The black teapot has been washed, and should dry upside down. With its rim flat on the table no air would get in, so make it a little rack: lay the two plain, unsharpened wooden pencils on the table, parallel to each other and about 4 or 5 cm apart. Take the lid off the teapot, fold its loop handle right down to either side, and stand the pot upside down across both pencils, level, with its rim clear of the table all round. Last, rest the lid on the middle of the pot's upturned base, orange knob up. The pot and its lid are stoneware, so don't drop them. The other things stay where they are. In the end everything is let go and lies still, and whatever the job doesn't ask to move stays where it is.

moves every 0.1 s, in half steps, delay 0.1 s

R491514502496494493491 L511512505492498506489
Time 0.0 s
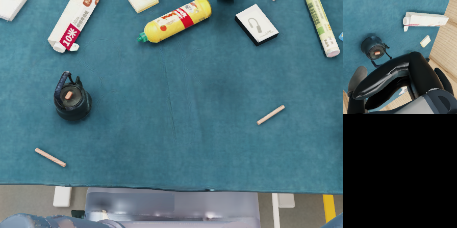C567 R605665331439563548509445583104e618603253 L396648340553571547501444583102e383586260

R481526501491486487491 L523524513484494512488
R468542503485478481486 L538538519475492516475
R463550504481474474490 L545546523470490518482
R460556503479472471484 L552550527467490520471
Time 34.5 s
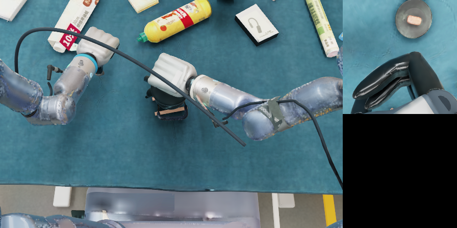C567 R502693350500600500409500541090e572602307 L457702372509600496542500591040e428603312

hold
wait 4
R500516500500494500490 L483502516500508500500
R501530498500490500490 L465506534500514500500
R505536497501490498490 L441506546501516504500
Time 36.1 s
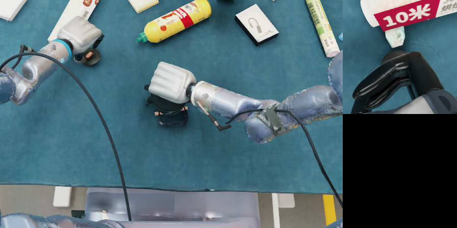C567 R501702350500600501406500534090e572608306 L443709385508600495558499582040e424614306

R502500501498500499515 L497512497499498502493
R501500502500500500515 L496508499499498502466
R501498502500502500505 L496506499498498499470
R502476501 L498504501498500499483
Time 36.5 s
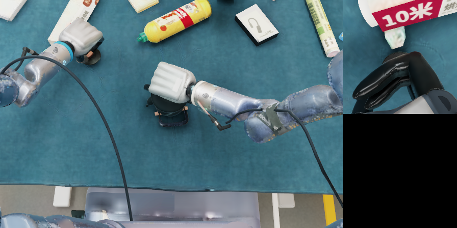C567 R501702350501600500406500534096e572608306 L443710385507600495558500582021e425616306

R501454496 L498502499500500500483
R513424499499504502500 L497480497500500500483
R524410495497506503500 L497458497
R566438486491522508500 L508418500
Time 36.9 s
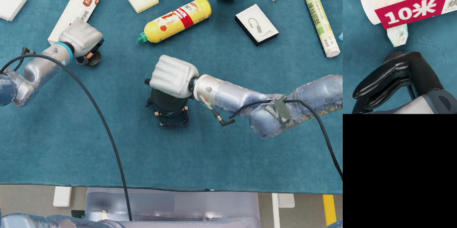C567 R503691349500600499407500536096e576600306 L443709384507600494558501581021e424612307

R605472474487536511500 L520394497
R629500464480544511500 L552398479503510497490
R626500465483542510500 L573412463502524499490
R620500468483538510500 L590442449501528498490
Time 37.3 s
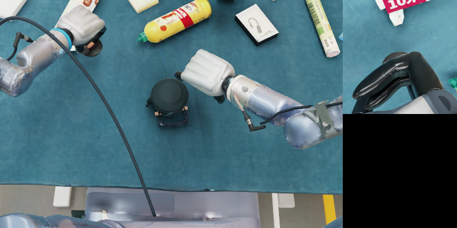C567 R519685344492599492416498554096e587593302 L447693381506600494560501580021e420595310

R613498468483538510500 L590458449502528499490
R590498476488530507500 L575476455501522498490
R570500481490522505500 L557480468500516500490
R537500488495510503500 L527488487500506500490
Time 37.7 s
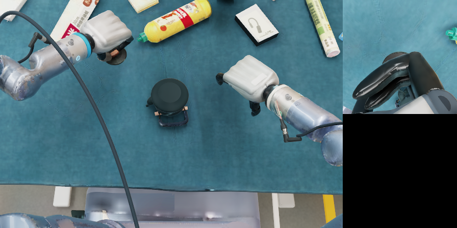C567 R542684338481597484433499575096e600589293 L466685369506600493576501566021e422586311

R514502494 L511494499
R499500496 L499496504
L499496504
L499496504
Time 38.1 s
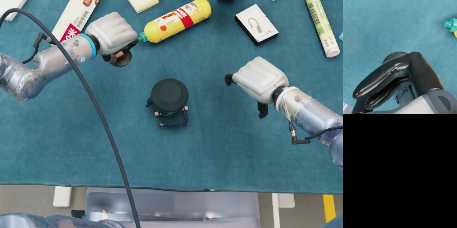C567 R545684337480597484436500576096e602588291 L468684368506600492577501564021e423584312

L499496504
hold
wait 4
L520500487
L541502474
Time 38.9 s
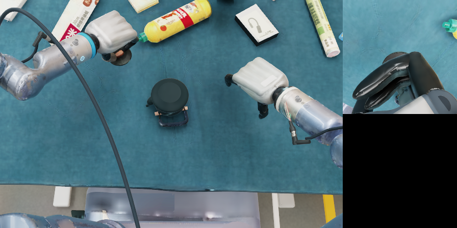C567 R545684337480597483435500576096e602588291 L468684368505600493576500564021e423584312

L568502457
L579502448
L586502446
L584500447
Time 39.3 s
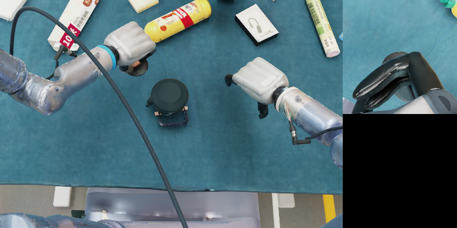C567 R545684337480597483436500576096e602588291 L481684360505600493577501564021e430585314

L576502451
L569504455
L551516469
L540526476
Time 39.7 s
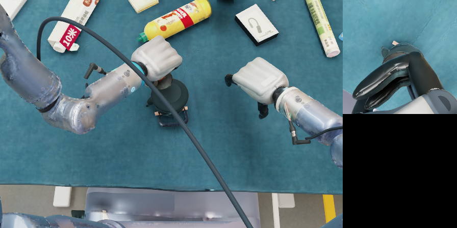C567 R545684337480597483436500576096e602588291 L495685351506600493577500564021e440589316

L520532487
L512530493
L502524499
L499518496
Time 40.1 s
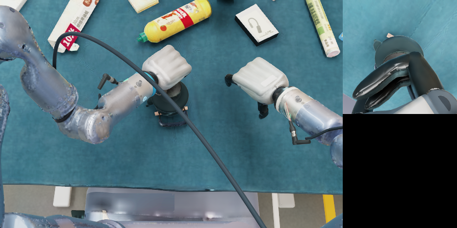C567 R545684337480597483436500576096e602588291 L500690349506600493576500565021e444594316

L499514496
L499512498
L499508498
L499506498
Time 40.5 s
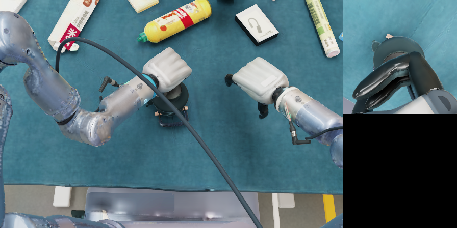C567 R545684337480597483436500576096e602588291 L500692349506600493576500565021e444596316

L499504498500502500525
L499502498500502500525
L497496495499502502519
L497490497499500502506
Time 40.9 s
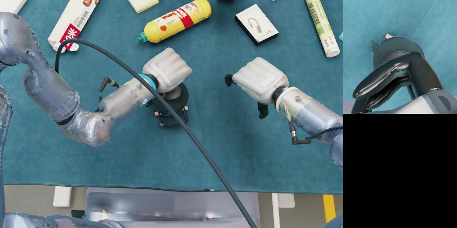C567 R545684337480597483436500576096e602588291 L500692349506600493577499564035e444596316

L498468499
L498450499
L483428501
L464418502
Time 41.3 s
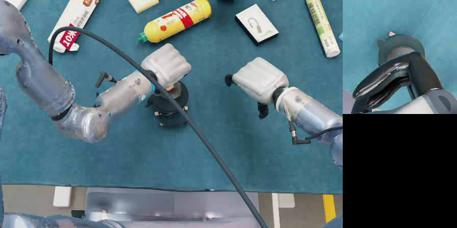C567 R545684337480597483436500576096e602588291 L498685348506600492577501564036e442589316

L432428505
L410448501
L401466499
L411470499
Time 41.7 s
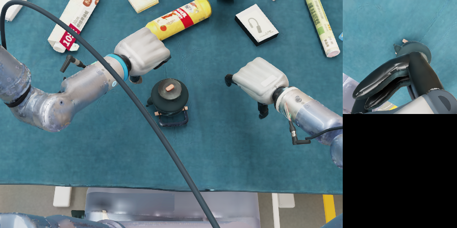C567 R545684337480597483436500576096e602588291 L485672348506600493577500564036e431576313

L430476499
L444484499e450476471
L471492498e470490483
L490498497
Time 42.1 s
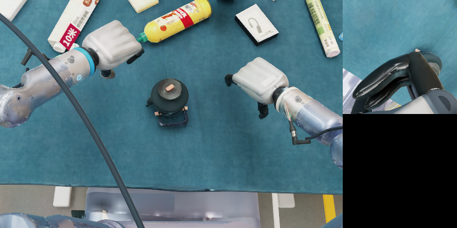C567 R545684337480597483436500576096e602588291 L472667349506600493577500564036e420569308

L503500497
hold
hold
hold
